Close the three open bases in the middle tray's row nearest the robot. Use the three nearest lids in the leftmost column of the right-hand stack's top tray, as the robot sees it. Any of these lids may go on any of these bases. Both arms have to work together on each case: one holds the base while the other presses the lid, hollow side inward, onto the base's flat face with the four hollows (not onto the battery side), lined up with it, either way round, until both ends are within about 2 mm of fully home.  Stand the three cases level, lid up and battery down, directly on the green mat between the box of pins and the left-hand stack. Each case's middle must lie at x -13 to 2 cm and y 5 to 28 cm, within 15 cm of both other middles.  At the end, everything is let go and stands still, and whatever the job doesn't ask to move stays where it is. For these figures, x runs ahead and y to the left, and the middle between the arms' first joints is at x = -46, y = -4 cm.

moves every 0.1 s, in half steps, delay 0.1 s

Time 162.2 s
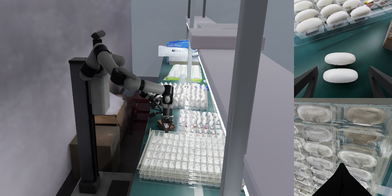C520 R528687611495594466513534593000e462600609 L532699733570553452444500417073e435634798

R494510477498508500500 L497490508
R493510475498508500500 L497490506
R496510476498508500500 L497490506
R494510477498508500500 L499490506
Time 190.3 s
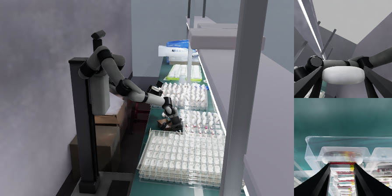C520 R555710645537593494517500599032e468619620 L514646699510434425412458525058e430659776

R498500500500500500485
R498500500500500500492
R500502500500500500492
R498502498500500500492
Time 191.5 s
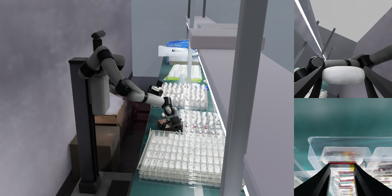C520 R554709645536593495518499598032e467618618 L515645698507435425409464523058e431660775

R504440502500500500500 L504498496501498486500
R500430498 L504498496503498486500
R498434496509504507500 L504498496503498488500
R494444497519506514500 L504498496501498488500
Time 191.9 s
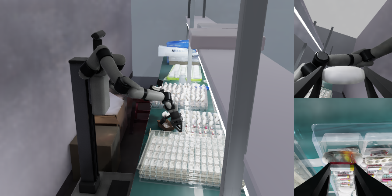C520 R553700646535594498518496598032e466614615 L516645698502435424406473521058e433660773

R496450496525510514500 L504500496501496488500
R496454496525512514500 L501498494503496488500
R488462503528510515500 L501498494503498486500
R485464508530510517500 L503498494503498486500
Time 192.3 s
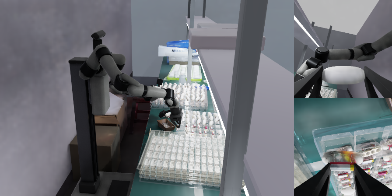C520 R549692647522596516527479594032e466610613 L516644697497437422403483518058e435661771

R483466508530510517500 L503498494501498488500
R482466506528510515500 L501498494501498488500
R480466506528510515500 L503500494503498488500
R480466504528510515500 L503498494503498488500
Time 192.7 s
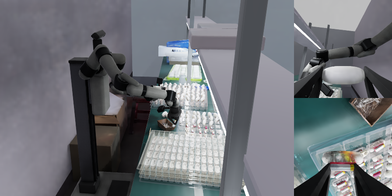C520 R544687649512593534536464586032e465609612 L517643697493438422402492516058e437662770

R480466504526510516500 L503496494501498486500
R480468506528510517500 L501498494501498486500
R479468506528510517500 L503498494503498488500
R479470506528510517500 L503498494503498488500e518494502
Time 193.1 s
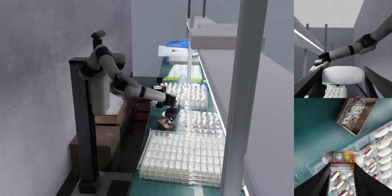C520 R539682651504585553549452573032e465608611 L517642696488440421401502514058e439662768

R475472509528508517500 L504498496503498486500e518492502
R473478507526508518500 L501500494503500488500
R475476509526508518500 L502500496503498488500
R475474507526508520500 L503498494503498488500
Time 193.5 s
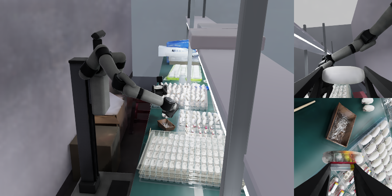C520 R534675653498570572561444556032e463608610 L518642695483444419401512512058e443661767

R473474507528508519500 L503498494503498488500
R473476507528508517500 L504498496503498486500
R470480505528508517500 L504498496501498486500e520490504
R469480507528508519500 L506498495501496486500e521486508
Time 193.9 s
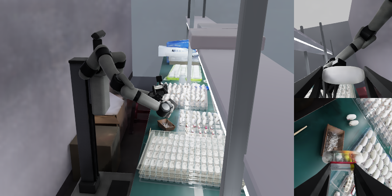C520 R530670655496554584571442540032e461609609 L518641694479447418403521511058e445661766

R469478511528508519500 L503498494503498488500
R471476511528508517500 L504500498503498490500
R473478507528508517500 L501502492503498490500
R471480507528508519500 L501502486503498488500
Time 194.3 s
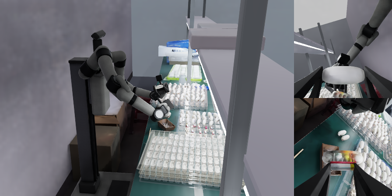C520 R525664656497534594580445523032e456611606 L519641693476450417405530509058e448659766

R475480513528508521500 L499506468501500492500e520494494
R479478516528508519500 L497510454e519494490
R490478519526506516500 L497510450
R496482519521504514500 L502506460
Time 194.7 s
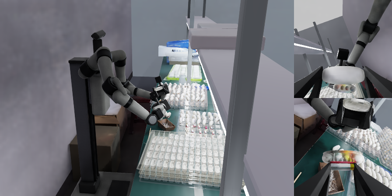C520 R521659659501511599589454504032e452612603 L518642685473453416407535510058e452659763

R498486516515502513500 L501504466
R495492513511502509500 L500504478
R497492510509502507500 L502504482e510494501
R499492510511502507500 L502506482e510492501
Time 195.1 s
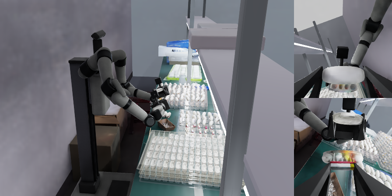C520 R520657661503502600592460498032e450614602 L518643680473452416407536509058e453660760

R501490510511502505500 L502504484
R499492510509502505500 L503504490
R501492510507500505500 L503502490
R501492508506502503500 L503502490
